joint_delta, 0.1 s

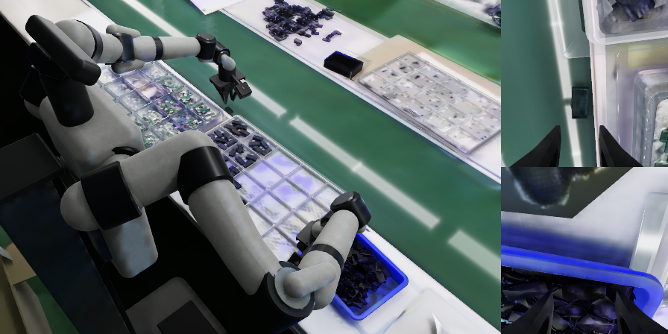R joints -7 74 -17 -119 -71 -69 -45, 323 -305 42, 1 -1 -100, -11 99 -1, 44. L joints -43 35 -39 -58 -31 0 -73, 543 315 48, -1 0 -100, -100 9 1, 27. Camera -160 -621 981, 44 51 -74, 76 -65 0

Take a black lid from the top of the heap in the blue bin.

R504489501508485496506501 L500500500500500500500501
